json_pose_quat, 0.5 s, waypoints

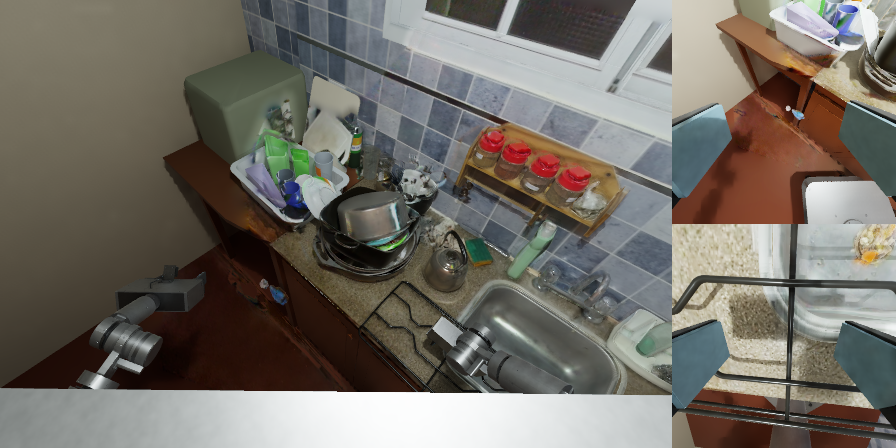R 371 -309 218, 19 -5 -98, -67 -73 -9, 82. L 482 394 424, 75 0 -66, -1 -100 0, 82. Base. Camera 72 0 1144, 64 1 -77, 1 -100 0
{"right": {"position": [0.371, -0.309, 0.218], "rotation": [0.010, -0.926, 0.365, -0.099], "gripper": 0.082}, "left": {"position": [0.482, 0.394, 0.424], "rotation": [0.000, 0.911, -0.004, 0.413], "gripper": 0.082}, "base": [0.000, 0.000, 0.000]}

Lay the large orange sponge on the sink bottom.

{"right": {"position": [0.362, -0.371, 0.223], "rotation": [0.024, -0.925, 0.367, -0.099]}, "left": {"rotation": [0.000, 0.911, -0.003, 0.413]}}
